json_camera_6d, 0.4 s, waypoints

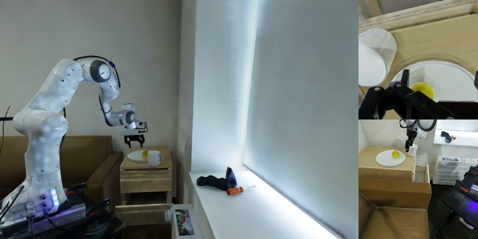R -328 216 1348, 10 95 31, -99 6 14, 83. Camera 852, 0 -99 -12
{"arm": {"position": [-0.328, 0.216, 1.348], "rotation": [-0.114, 0.322, -0.940, -0.989, 0.057, 0.139], "gripper": 0.083}}

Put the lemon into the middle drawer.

{"arm": {"position": [-0.309, 0.218, 1.426], "rotation": [-0.157, 0.355, -0.921, -0.984, 0.022, 0.176], "gripper": 0.083}}
